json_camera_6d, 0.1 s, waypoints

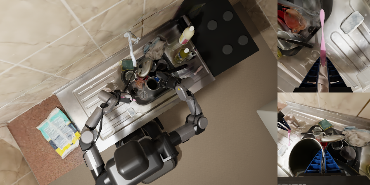R 128 -114 1267, -61 -26 75, 49 -87 9, 7. L -161 39 1349, 16 -1 99, -19 98 4, 19. Camera 1423, 0 -4 -100
{"right": {"position": [0.128, -0.114, 1.267], "rotation": [-0.627, -0.423, -0.654, 0.487, -0.868, 0.095], "gripper": 0.007}, "left": {"position": [-0.161, 0.039, 1.349], "rotation": [0.968, 0.194, -0.159, -0.191, 0.981, 0.038], "gripper": 0.019}}

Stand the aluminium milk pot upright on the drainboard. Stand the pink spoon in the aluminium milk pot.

{"right": {"position": [0.128, -0.114, 1.267], "rotation": [-0.626, -0.419, -0.658, 0.488, -0.868, 0.089], "gripper": 0.000}, "left": {"position": [-0.177, 0.044, 1.327], "rotation": [0.929, 0.333, -0.163, -0.325, 0.943, 0.077], "gripper": 0.000}}
